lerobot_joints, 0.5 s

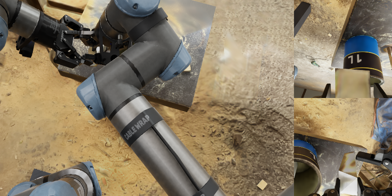R joints -35 -107 -74 -71 102 -138, 457 220 855, 0 36 -93, -26 90 34, 28. L joints -54 -83 -103 -114 50 -63, 444 245 832, 8 -74 -66, 94 27 -19, 68. Camera 167 28 1586, 25 4 -97, 28 -96 4
{"right_j1.pos": -34.7, "right_j2.pos": -107.0, "right_j3.pos": -74.4, "right_j4.pos": -71.5, "right_j5.pos": 101.7, "right_j6.pos": -138.3, "right_grip.pos": 32, "left_j1.pos": -53.9, "left_j2.pos": -82.9, "left_j3.pos": -102.7, "left_j4.pos": -113.8, "left_j5.pos": 49.5, "left_j6.pos": -63.5, "left_grip.pos": 77}

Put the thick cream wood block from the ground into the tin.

{"right_j1.pos": -34.7, "right_j2.pos": -106.9, "right_j3.pos": -73.9, "right_j4.pos": -72.1, "right_j5.pos": 101.6, "right_j6.pos": -138.2, "right_grip.pos": 0, "left_j1.pos": -52.0, "left_j2.pos": -83.4, "left_j3.pos": -99.8, "left_j4.pos": -117.6, "left_j5.pos": 50.5, "left_j6.pos": -61.3, "left_grip.pos": 100}
